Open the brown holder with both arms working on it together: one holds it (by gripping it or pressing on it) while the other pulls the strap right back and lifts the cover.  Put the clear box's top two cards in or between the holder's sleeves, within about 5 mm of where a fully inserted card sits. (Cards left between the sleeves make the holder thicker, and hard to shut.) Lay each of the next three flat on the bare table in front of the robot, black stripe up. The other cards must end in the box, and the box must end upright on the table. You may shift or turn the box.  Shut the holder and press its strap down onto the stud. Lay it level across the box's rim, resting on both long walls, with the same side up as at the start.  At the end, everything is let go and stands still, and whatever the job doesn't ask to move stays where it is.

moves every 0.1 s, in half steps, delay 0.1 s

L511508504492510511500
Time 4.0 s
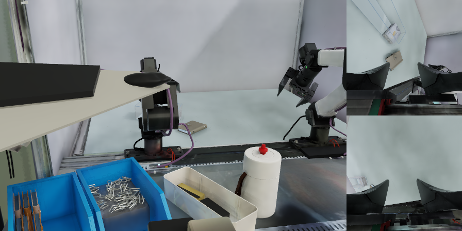C520 R622606588490572568583544465084 L499602569526544586554419525083

L519518507483518521500
L528522512476528530500
L525510517481532537500
L519498521488532540500
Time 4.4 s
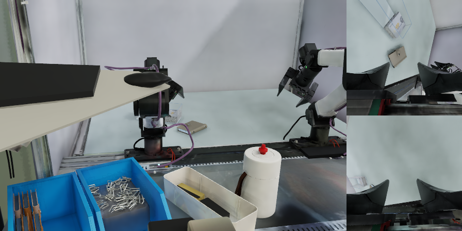C520 R622606588490572568583544465084 L503608569531557576562427529083

L517498522492534540500
L517500520490536540500
L517504520489538538500
L519504517489540538500
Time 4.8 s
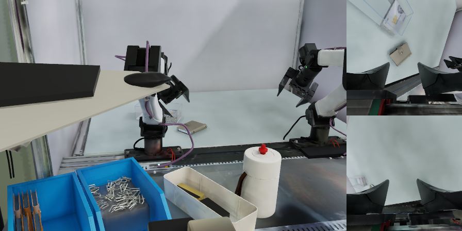C520 R622606588490572568583544465084 L507611571533570563578442524083

L519504517489542538500
L518504513489542536500
L518502515489544536500
L518504513489544534500
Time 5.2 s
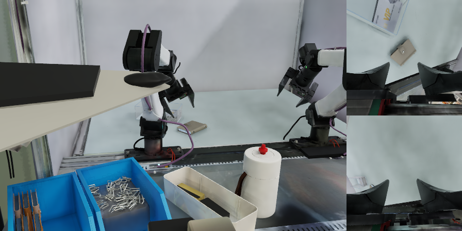C520 R622606588490572568583544465084 L511614573531582548590458512083

L518508512487546534500
L518508510489546532500
L516508510487548532500
L516506510487548532500
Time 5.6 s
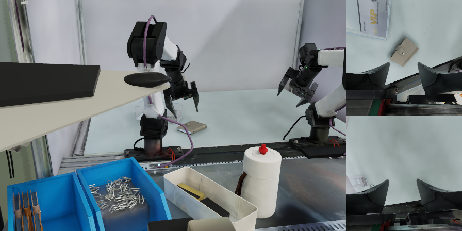C520 R622606588490572568583544465084 L515617574527590534596473495083

L516506510487548532500
L515506508486550530500
L513508504486550530500
L513508504484550531500
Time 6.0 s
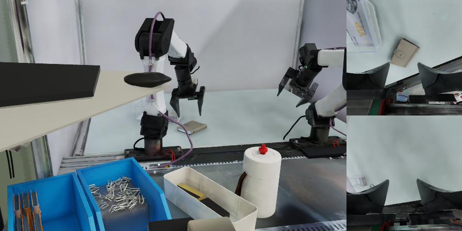C520 R622606588490572568583544465084 L519620576521595521595485474083

L510506503484550531500
L504500499489536522500
L502498498489534520500
L500496498488532518500
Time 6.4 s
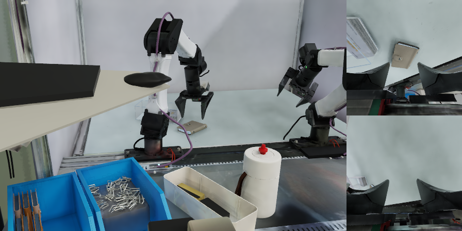C520 R622606588490572568583544465084 L522623577513599511589493456083

L507496503489534520500
L508502501489534520500
L506500497487534520500
L504498499487534518500
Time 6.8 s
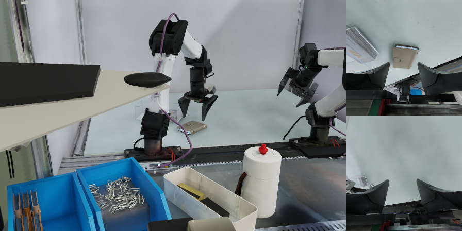C520 R622606588490572568583544465084 L524625578506600504582497443083

L500494500490526516500
L495492497492518511500
L493488493495512507500
L493486495497508505500
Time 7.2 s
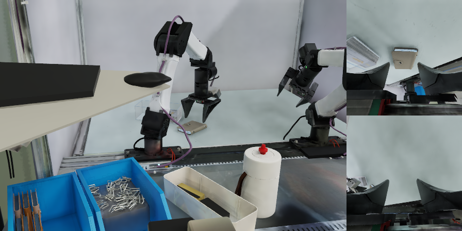C520 R622606588490572568583544465084 L525626579502600500576499435083

L495486497497506505500
L497488496499504504500
L498488498
L499494496
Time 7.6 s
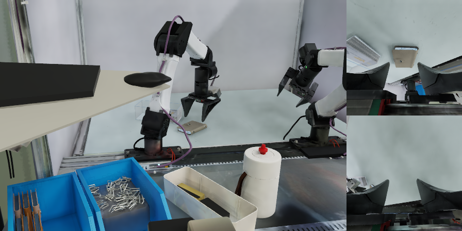C520 R622606588490572568583544465084 L524625579500600500575500433083

L500496498
hold
hold
hold
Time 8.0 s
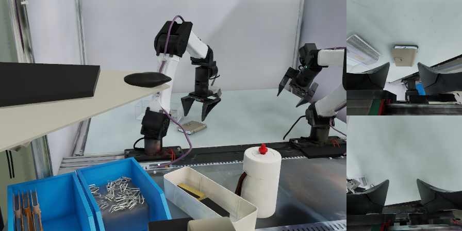C520 R622606588490572568583544465084 L524624579499600499574500433083

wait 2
L502520502
L504532501500502500500
L506540501
L504544499
L499544496
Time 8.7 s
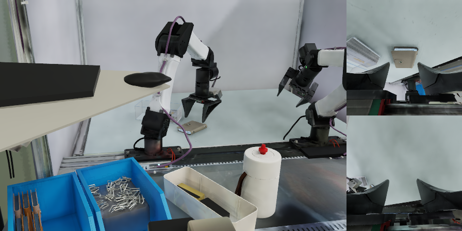C520 R622606588490572568583544465084 L525627579499600499574500432083

L497540496
L497530496
L498530498
L497530496
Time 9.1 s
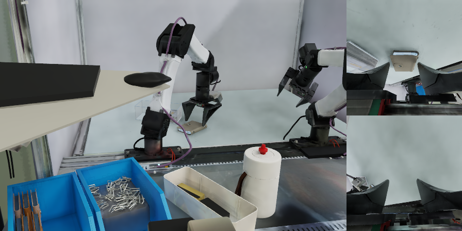C520 R622606588490572568583544465084 L525630579499600499573500432083

L495534495
L495534495
L495528495
L495526495
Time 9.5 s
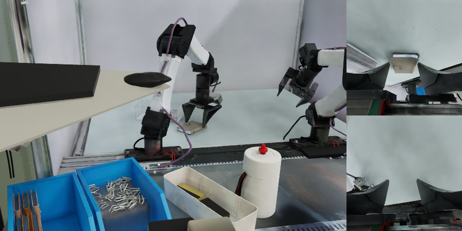C520 R622606588490572568583544465084 L525632579499600499573500432083

L495526495
L495526495
L495526495
L495526495
L495526495
L495526495
L495526495
L495526495
L495526495
L495526495
L495526495
L495526495498500500460
L495526495498500500460
L490524499500500502460
L490526499500500502460
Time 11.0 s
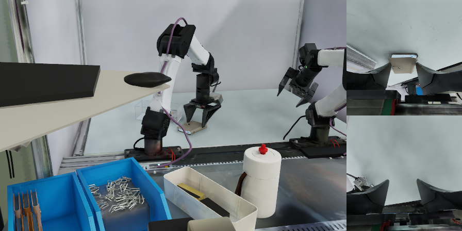C520 R622606588490572568583544465084 L526632579500600498573498432072

L490526499500500502460
L492526499500500502460
L492526499
L492526497
L492526499
L490524499
L490526499
L490526499
L492526497
L492526497
L492526499
L490524499
L490526499
L490526499
L492526497
L508502501500496502490
L523478505500494502490
L552476509500490502490
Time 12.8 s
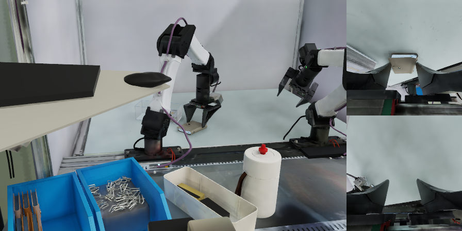C520 R622606588490572568583544465084 L526632579500600498573499432072

L579474515500488502490
L570478508500488500490
L567482502496486503490
L563482499494482503490
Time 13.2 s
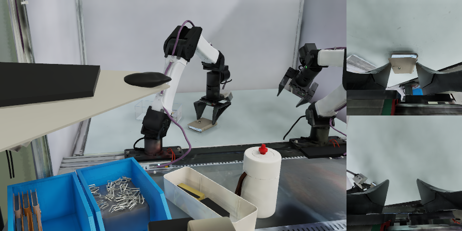C520 R622606588490572568583544465084 L538630582501600501573500432072

L557482502496482503490
L565482501496484503490
L558480497496484503490
L559480501496484503490
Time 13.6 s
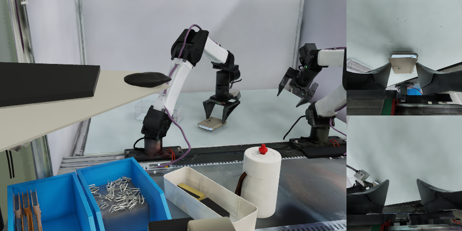C520 R622606588490572568583544465084 L548629584500600501576500435072

L536484497496486503490
L523492493495486505490
L515498492495488505490
L520502497496488503490
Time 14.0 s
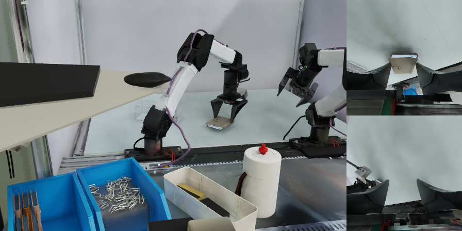C520 R622606588490572568583544465084 L556629585500600500578500437072

L522504497498490502490
L519500495498490500490
L516494498498490500490
L510496499498490500490
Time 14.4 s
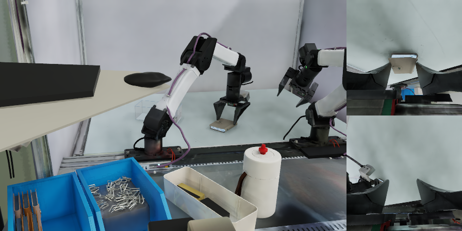C520 R622606588490572568583544465084 L559632585499600500579500439072

L506500497498492500490
L503506495498494500490
L501510496498494500490
L501510496498494500490
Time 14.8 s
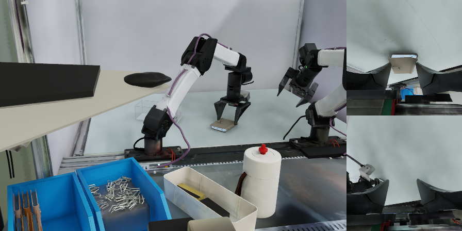C520 R622606588490572568583544465084 L559632585499600499580500440072

L501510496498494500490
L501510496498494500490
L501510496498494500490
L501510496498494500490
L501510496
L501510496
L501510496
L502510498
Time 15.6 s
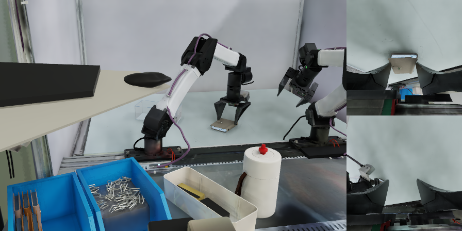C520 R622606588490572568583544465084 L560631585499600499581501441072

L500510498
L500510498
L500510498
L500510498
L500514498
L500518498
L500518498
L500516498
L500516498
L500516498
L500516498
L500516498
L500516498
L500516498
L500516498
L500516498
L500516498
L500516498
L500516498
L500518498500500500514
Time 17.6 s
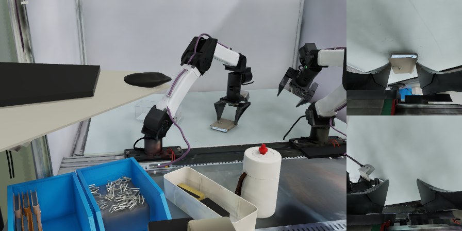C520 R622606588490572568583544465084 L559632585499600499581501442072

L500516498500500500512
L500516498500500500512
L502516498
L502514498
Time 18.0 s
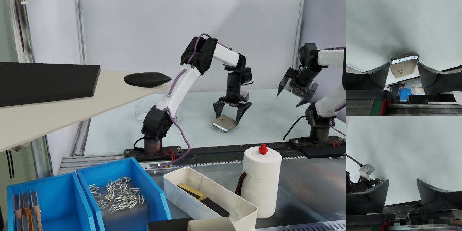C520 R622606588490572568583544465084 L560632585499600499582500443082

L500514500
L498512502
L496510503
L494504503
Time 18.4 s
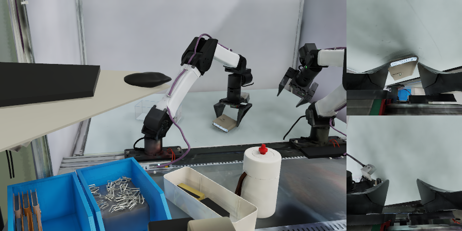C520 R622606588490572568583544465084 L560634584500600498582499443082

L497464505
L497440505
L496436503495518497500
L501434504492532489500
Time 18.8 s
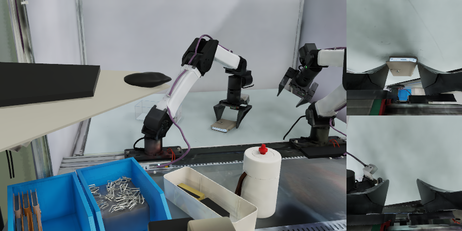C520 R622606588490572568583544465084 L560634584499600498582500442082

L498442500488546486493
L495450493481554483493
L495450491481558479490
L493452493480558475495
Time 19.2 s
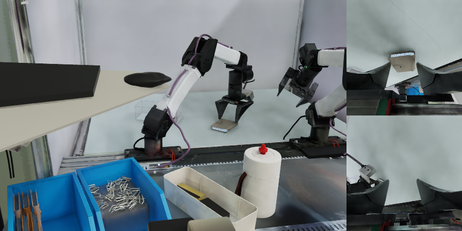C520 R622606588490572568583544465084 L561629585502600495569495428076

R469508496495488507488 L487458494482558472493
R441514495490478516488 L487458494483558470500
R441514495492478515491 L491458493488544473500
R429516496491476520487 L490458489490544473495
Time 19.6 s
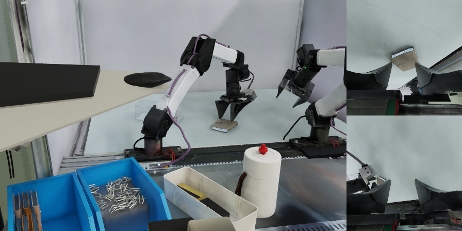C520 R619608587484575564584545469072 L559629585508599487549484414069

R421514498491474524488 L488454486489546469495
R431510500493478521491 L492450489494538471500
R425512497491476524487 L497444492495538464495
R421514498487476524487 L499440496496542462500
